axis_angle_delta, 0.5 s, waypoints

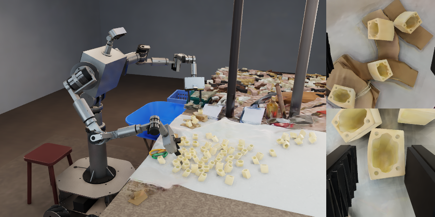R 520 -214 43, 26 52 -81, 41 -82 -40, 34. L 482 317 179, 17 -36 -92, -90 -43 1, 72. Camera 967 -1676 858, -32 88 -34, 94 34 0

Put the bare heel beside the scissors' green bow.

right position: -2.8 -2.8 10.0; rotation: -0.63 -0.11 -0.77 8.7; gripper: 5.6
left position: 0.1 0.2 -0.1; rotation: -0.60 -0.75 -0.29 0.5; gripper: 7.2
